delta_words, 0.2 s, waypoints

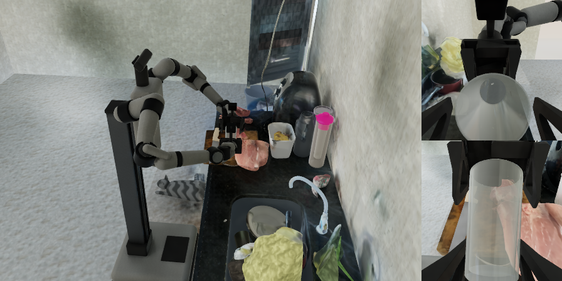R 93 998 1447, 4 35 94, 100 0 -5, 49. L 98 975 1500, -9 0 -100, -100 0 9, 80. Camera 1339, 0 56 83, 100 0 0

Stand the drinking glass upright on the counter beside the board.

R right 0 tipaway 0 close 44 L left 1 up 2 near 4 tipaway 0 close 1
